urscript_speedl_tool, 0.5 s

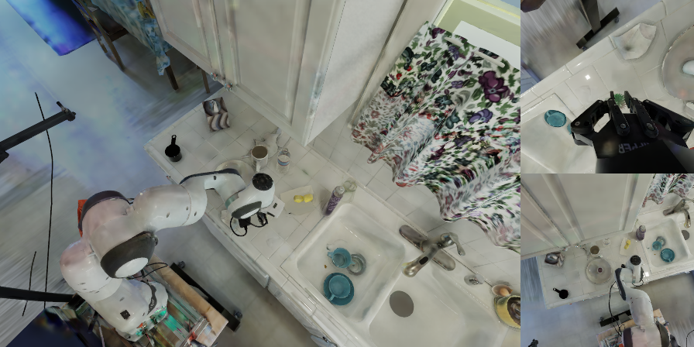R -1 1140 373, -1 100 -2, -28 1 96, 28. Camera 1438, 0 89 45, 100 0 0

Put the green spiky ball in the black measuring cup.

speedl(in_tool([0.069, 0.126, -0.003, 0.00, 0.00, -0.53]), a=5)
rq_move(255)
